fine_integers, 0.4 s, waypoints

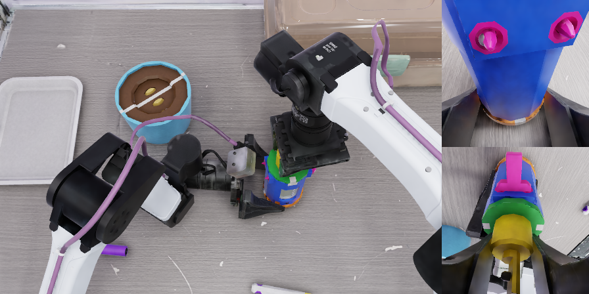R 309 -63 153, 1 -7 -100, -98 -20 0, 43. L 308 -63 21, -6 -100 -3, -100 6 1, 76. Camera 0 8 856, 42 4 -90, 2 -100 -4
30853,-6336,15283,23929,-19589,824,4325,30828,-6256,2076,11893,-12544,11448,7589

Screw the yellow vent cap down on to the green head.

30748,-6810,15160,23859,-19357,1058,3046,30813,-6004,2128,11876,-12567,11507,6430
